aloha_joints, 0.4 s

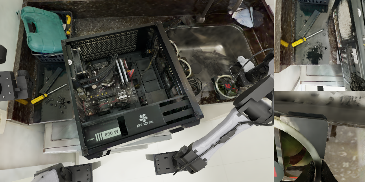R joints -51 138 121 -71 -1 -56, 306 -595 39, 3 -1 -100, 9 -100 1, 10. L joints 12 77 98 -85 7 10, 270 274 305, 45 -2 -89, 0 -100 3, 94. Camera 60 -2 739, 34 -12 -93, -13 -99 8
[0.218, 1.341, 1.710, -1.485, 0.125, 0.179, 1.00, -0.882, 2.416, 2.120, -1.245, -0.013, -0.981, 0.11]

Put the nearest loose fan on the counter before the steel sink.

[0.218, 1.341, 1.710, -1.485, 0.125, 0.179, 1.00, -0.887, 2.425, 2.112, -1.262, 0.001, -0.969, 0.00]
